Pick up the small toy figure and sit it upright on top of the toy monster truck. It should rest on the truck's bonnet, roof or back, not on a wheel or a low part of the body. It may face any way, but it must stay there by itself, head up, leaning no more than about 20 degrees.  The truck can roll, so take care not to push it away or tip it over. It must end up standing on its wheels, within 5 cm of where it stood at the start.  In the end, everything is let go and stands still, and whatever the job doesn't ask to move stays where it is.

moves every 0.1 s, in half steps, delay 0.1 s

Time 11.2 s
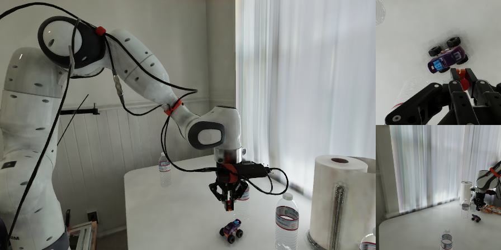C511 R531602394501600498400501491015e433471375

R512526522505496503490
R510524522505496503490
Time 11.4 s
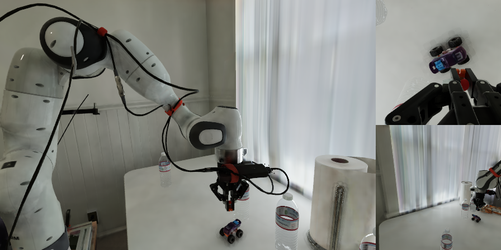C511 R531602394501600498400501491015e433472375

R509524520505496503490
R510522516
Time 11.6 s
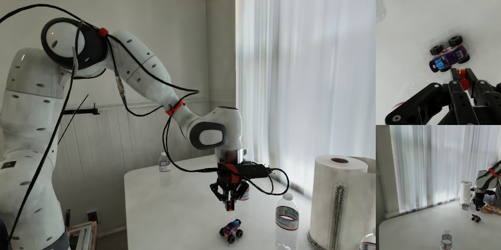C511 R531603395500600499400500490015e434472376

R509516510
R505510505
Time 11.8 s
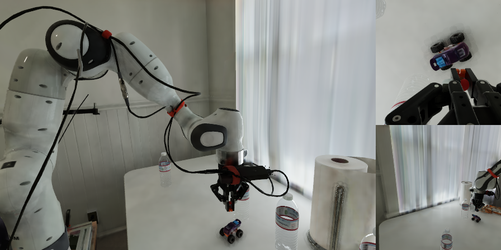C511 R531604396500600500401500489015e435473376

R504502501
hold
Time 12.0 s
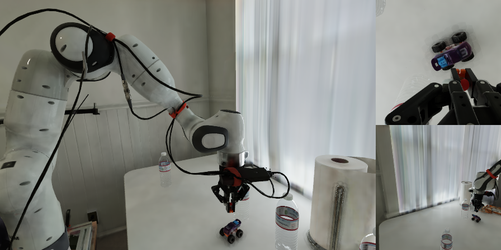C511 R532606397499600500401499489015e436474377

R500494500
R498494500
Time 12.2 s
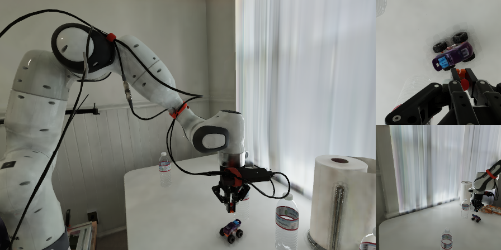C511 R533606397499600500401499489015e436474377

R496496499
R496496499
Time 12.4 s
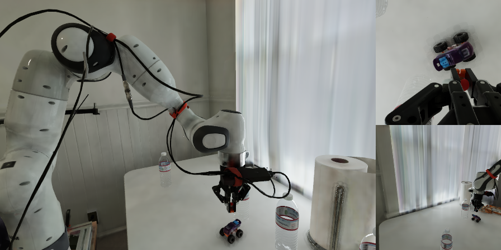C511 R533605397500600500401500489015e436474377

R496496499
R496496499
R496496499
R496496499
R496496499
R494498500
R494500500
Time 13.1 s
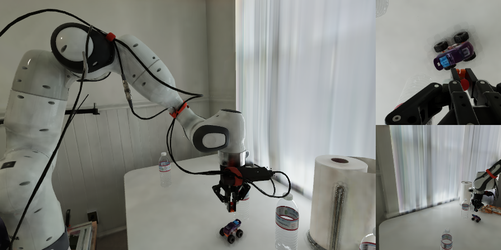C511 R533605397500600500401500489015e436474377

R494500500
hold
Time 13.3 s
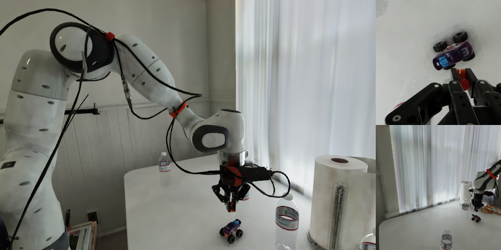C511 R532605397500600500401500489015e436474377

hold
hold
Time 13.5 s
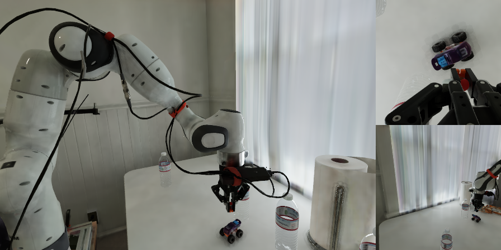C511 R532605397499600500401499489015e436474377

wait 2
R507512494
R509522487
R509534487
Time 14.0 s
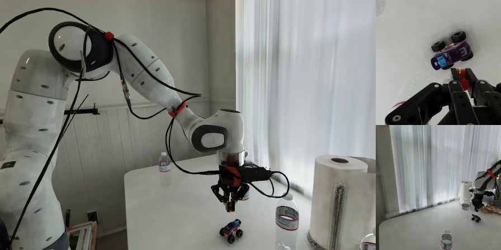C511 R532605397499600500401499489015e436473377

R511544487
R512550491
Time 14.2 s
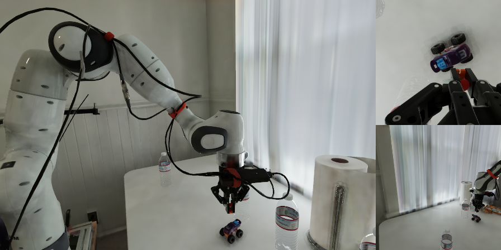C511 R531606396500600500401500489015e436474377

R514542497
R514538498
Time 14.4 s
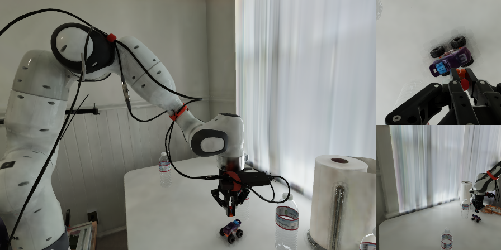C511 R531609395499600500401499489015e437475377

R513534501
R515532500
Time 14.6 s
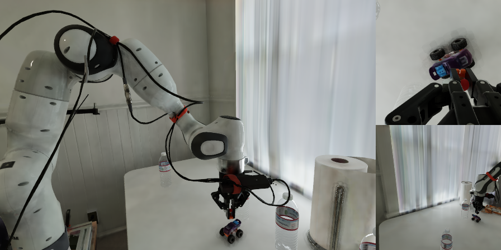C511 R531611395499600500401499489015e438475377

R513528501
R513528501
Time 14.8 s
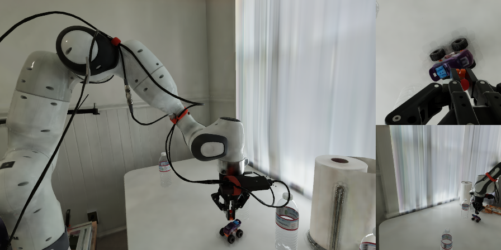C511 R531612395499600500401499489015e439476378

R513528501
R513528501
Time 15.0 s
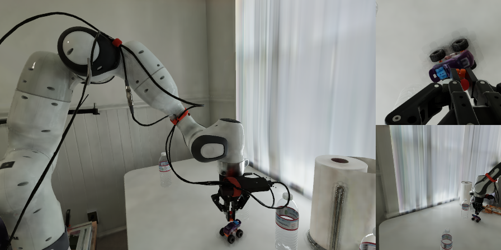C511 R531613395499600500401499489015e439476378

R513526501
R515524500
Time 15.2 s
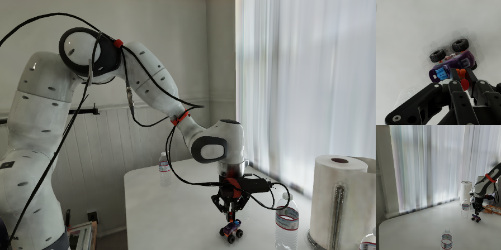C511 R531613395499600500401499489015e440476378

R515520500
R515518500
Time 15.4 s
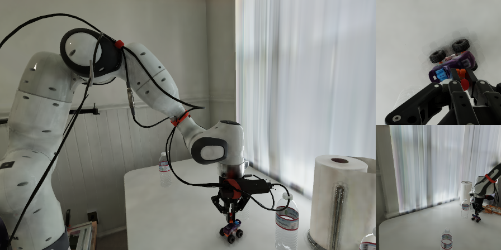C511 R531614395499600500401499489015e440477378

R515516500
R515516500
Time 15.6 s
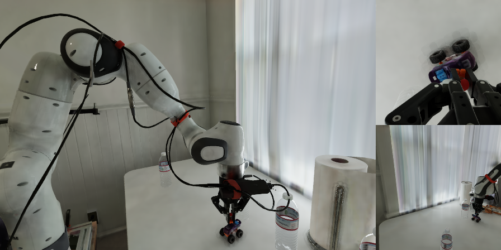C511 R531614395499600500401499489015e440477378

R513514501
R513510501
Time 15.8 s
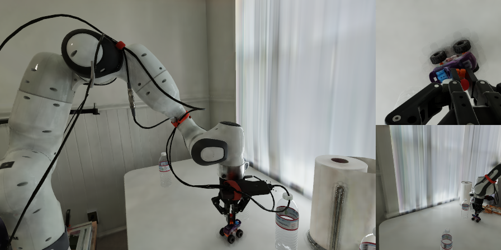C511 R532615395500600500401500489015e441477378

R509506502
R507500502
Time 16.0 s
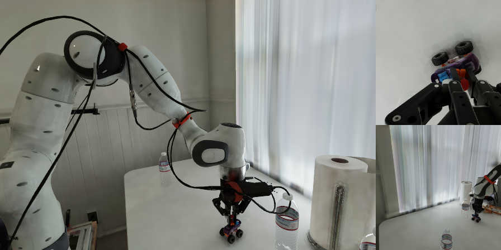C511 R533616395500600500401500489015e442478379

hold
hold
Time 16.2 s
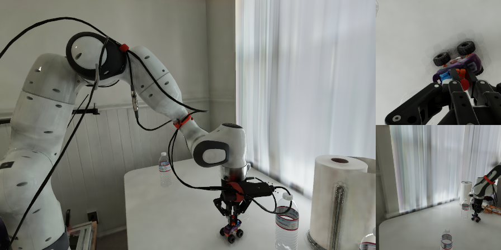C511 R533616395500600500401500489015e442478379

R496498499
R496498499
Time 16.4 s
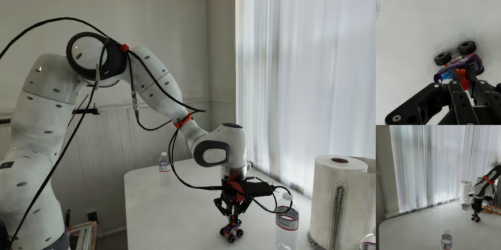C511 R533616395500600500401500489015e442478379

R496498499
R496498499
R496498499
R496498499
R496498499
R496498499
R496498499
R496498499
R496498499
R496498499
R496498499
R496498499
R496498499
R496498499
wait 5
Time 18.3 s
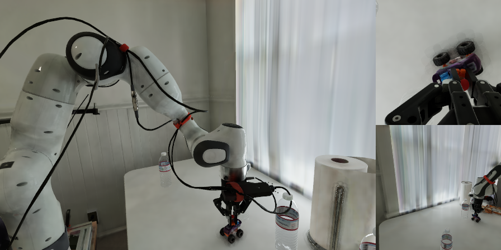C511 R533616395500600500401500489015e442478379

hold
hold
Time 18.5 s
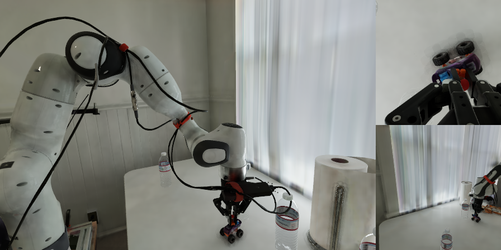C511 R533616395500600500401500489015e442478379

hold
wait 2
R502500500500500500525
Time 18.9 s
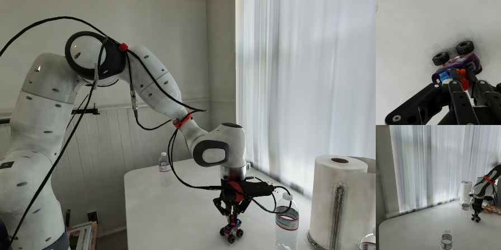C511 R533616395500600500401500489015e442478379

R502500500500500500525
R502500500500500500525
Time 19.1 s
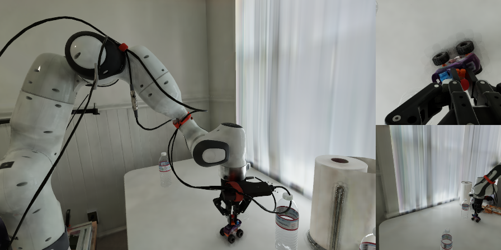C511 R533616395500600500401500489020e442478379

R502500500500500500515
R502500500500500500505
